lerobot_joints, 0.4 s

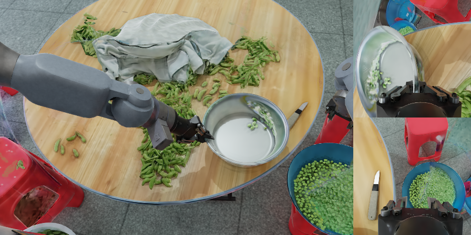R joints 36 51 -89 58 147 -38 40, 701 -380 105, 35 -12 -93, -31 -95 0, 42. L joints 141 61 -84 -98 -14 12 17, 534 -53 83, 37 -51 -78, -51 59 -63, 11. Camera 100 -210 851, 50 30 -81, 40 -91 -9
{"right_j1.pos": 36.0, "right_j2.pos": 51.2, "right_j3.pos": -88.5, "right_j4.pos": 57.5, "right_j5.pos": 146.5, "right_j6.pos": -38.3, "right_j7.pos": 40.4, "right_grip.pos": 41, "left_j1.pos": 141.3, "left_j2.pos": 61.1, "left_j3.pos": -83.9, "left_j4.pos": -97.7, "left_j5.pos": -13.7, "left_j6.pos": 12.0, "left_j7.pos": 16.7, "left_grip.pos": 11}

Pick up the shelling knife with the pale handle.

{"right_j1.pos": 36.2, "right_j2.pos": 51.2, "right_j3.pos": -89.0, "right_j4.pos": 57.6, "right_j5.pos": 146.7, "right_j6.pos": -38.2, "right_j7.pos": 40.0, "right_grip.pos": 41, "left_j1.pos": 142.5, "left_j2.pos": 61.5, "left_j3.pos": -83.4, "left_j4.pos": -96.8, "left_j5.pos": -13.1, "left_j6.pos": 11.8, "left_j7.pos": 15.8, "left_grip.pos": 0}
